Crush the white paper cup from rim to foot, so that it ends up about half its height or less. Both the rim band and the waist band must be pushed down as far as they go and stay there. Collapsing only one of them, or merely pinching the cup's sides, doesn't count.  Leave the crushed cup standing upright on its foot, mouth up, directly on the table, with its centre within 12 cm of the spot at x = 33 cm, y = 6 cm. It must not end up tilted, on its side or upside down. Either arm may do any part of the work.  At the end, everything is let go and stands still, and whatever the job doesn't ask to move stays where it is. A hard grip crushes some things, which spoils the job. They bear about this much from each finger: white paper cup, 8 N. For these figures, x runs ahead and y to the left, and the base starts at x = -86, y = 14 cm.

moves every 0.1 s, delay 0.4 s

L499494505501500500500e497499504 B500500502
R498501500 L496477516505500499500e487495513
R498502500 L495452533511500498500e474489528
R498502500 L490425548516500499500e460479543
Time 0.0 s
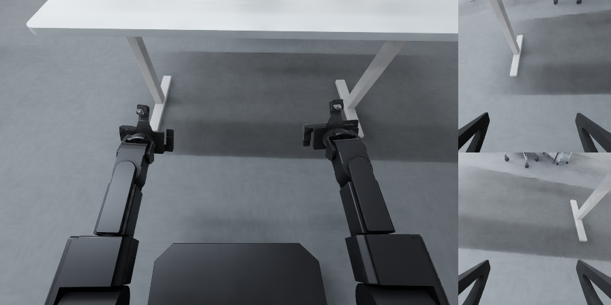C561 R573631348509554584599484500099e578607230 L439635348492557582599515499099e430606232

R498501500 L489407552519500499500e451469552
R498501500 L489402547518500499500e447459553
R498501500 L488406538514500499500e445448550
R498501500 L482412528511499499500e445439545
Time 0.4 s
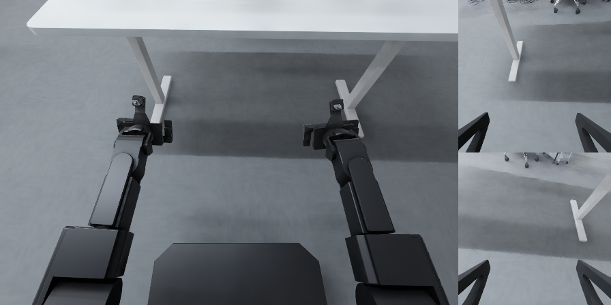C561 R573631348509554584599484500099e578607230 L437622357493549587600509503099e422601241

L475421518508497500500e446432536
L466434508504494501500e450429525
L461448499500492501500e456430515
L456459492497490501500e463434505
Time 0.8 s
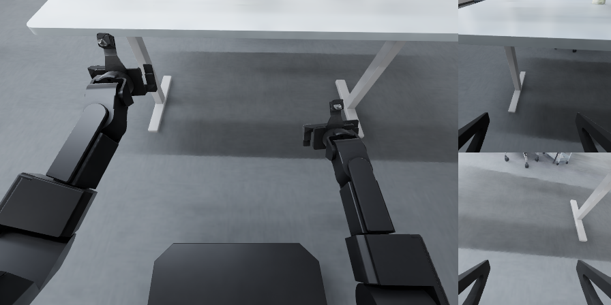C561 R573631348509554584599484500099e578607230 L431587374492533594600500508099e402583260

L455468486496490502500e469442497
L458476484496490502500e476452493
L467485484497491501500e483465492
L482490490498495501500e490479494
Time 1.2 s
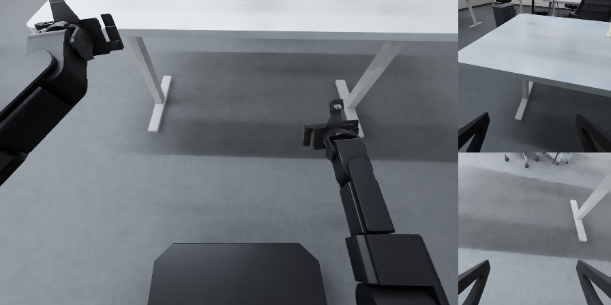C561 R573631348509554584599484500099e578607230 L416568375482534592598497520099e386560268

L496494495e496491497
L501496499
L500497499
L499497499
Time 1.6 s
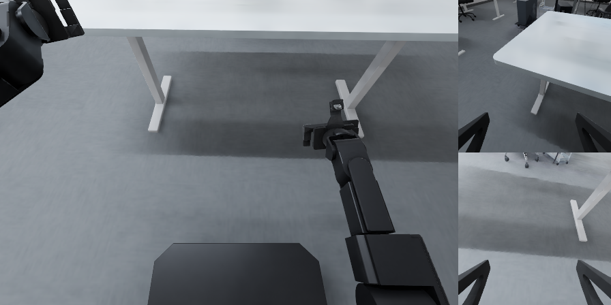C561 R573631348509554584599484500099e578607230 L399561369467539586593500536099e377542267

L499497499
L499497499
L500497499
hold
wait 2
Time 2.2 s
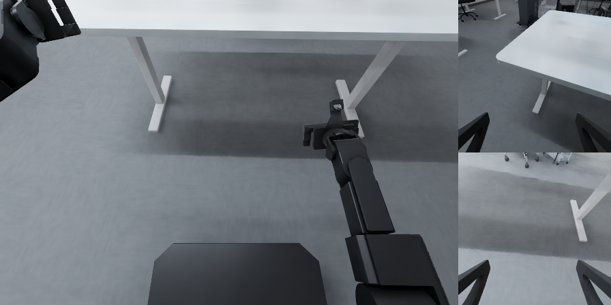C561 R573631348509554584599484500099e578607230 L399561369467539586594500535099e377541266

B505501496
B510502492
B515502488
B518503487
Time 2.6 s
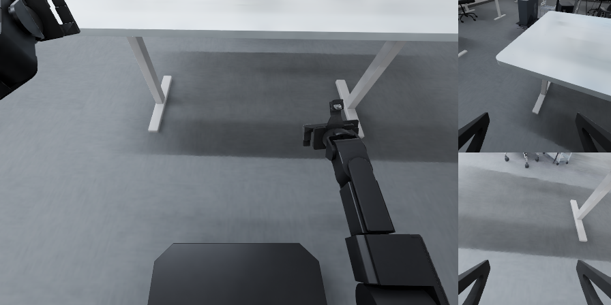C561 R573631348509554584599484500099e578607231 L400560369468539586594500535099e377540267

B520504486
B520504486
B520504486
B520504487
B519504487
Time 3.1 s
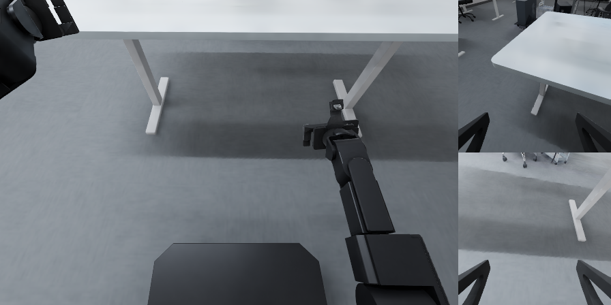C560 R574628348509554584599484499099e579604231 L401557369468539586594500535099e377538267

B519505487
B519505487
B519505486
B519504486
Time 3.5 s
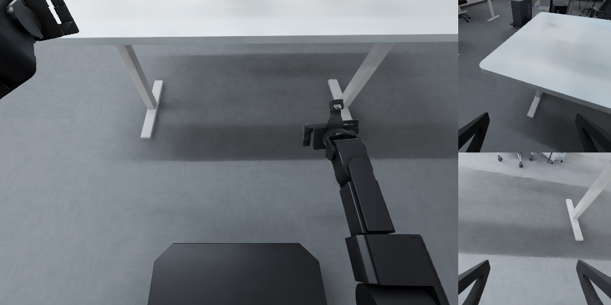C560 R572630348509554584599484500099e578606231 L398559368467539586593500536099e376540265

B520504486
B520504486
B520504486
B520504486
